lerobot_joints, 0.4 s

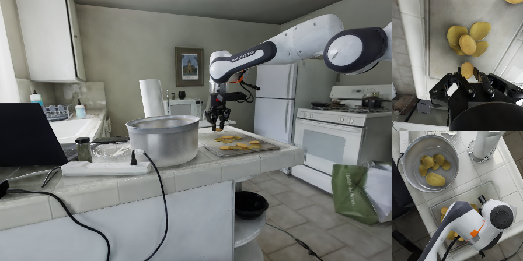R joints -4 51 -1 -52 -3 108 11, 797 -72 50, 7 -4 -100, 27 96 -2, 42. Camera 219 692 243, 67 -71 -21, -73 -68 -3
{"j1.pos": -3.8, "j2.pos": 51.2, "j3.pos": -0.9, "j4.pos": -52.3, "j5.pos": -2.5, "j6.pos": 108.3, "j7.pos": 11.0, "grip.pos": 48}

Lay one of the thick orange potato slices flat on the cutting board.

{"j1.pos": -8.9, "j2.pos": 47.2, "j3.pos": -0.1, "j4.pos": -59.5, "j5.pos": -1.1, "j6.pos": 111.3, "j7.pos": 6.8, "grip.pos": 36}
